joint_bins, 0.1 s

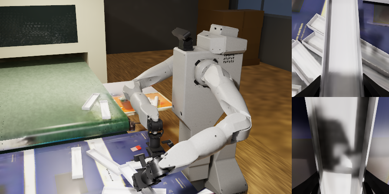R joints -70 4 96 84 21 1 83, 390 290 39, 1 0 -100, -2 100 0, 55. L joints 37 72 -38 -62 29 -8 88, 563 596 136, 13 -66 -74, -98 -20 0, 55. Torso joints -450. Base. Camera 887 1660 936, -29 -89 -34, -95 31 0

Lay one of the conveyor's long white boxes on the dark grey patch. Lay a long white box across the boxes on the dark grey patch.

128 127 128 128 128 128 127 143 128 128 128 128 128 128 128 142 128 128 128 128
